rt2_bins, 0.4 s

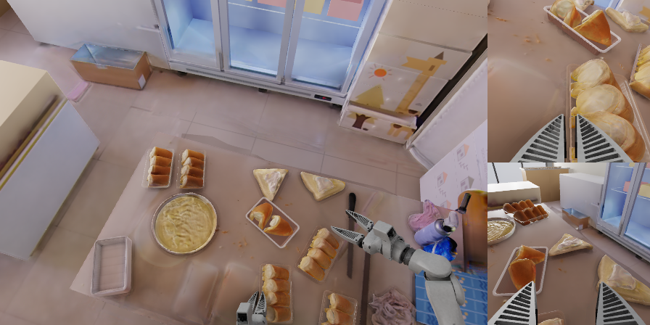R 447 -331 190, 61 61 -50, 70 -71 0, 80. L 201 -24 35, 70 -25 -67, -4 -95 32, 12. Camera 72 35 1294, 49 1 -87, 1 -100 0

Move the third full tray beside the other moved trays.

0 128 128 128 128 128 128 83 128 128 127 127 128 128 251
